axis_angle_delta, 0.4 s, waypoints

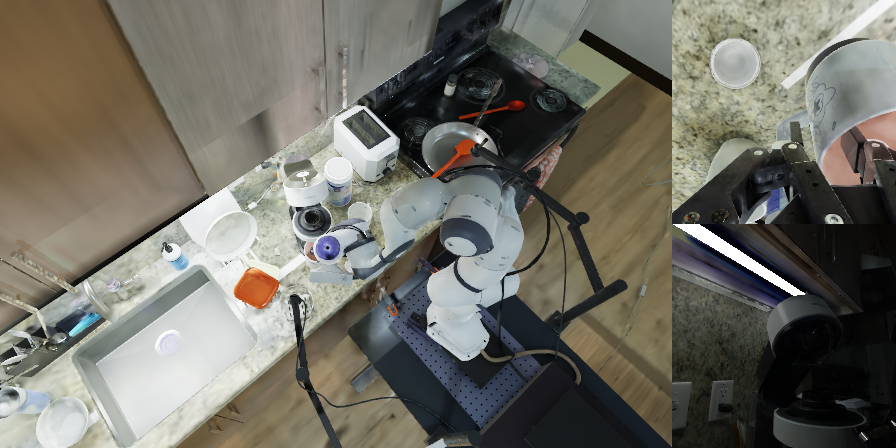R 416 184 155, 28 -24 -93, 68 73 2, 34. Camera -83 552 1556, 37 -29 -89, -63 -77 -1

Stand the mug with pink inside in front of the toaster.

position: -0.2 -0.2 -0.1; rotation: -0.71 0.69 -0.15 0.6; gripper: 3.4
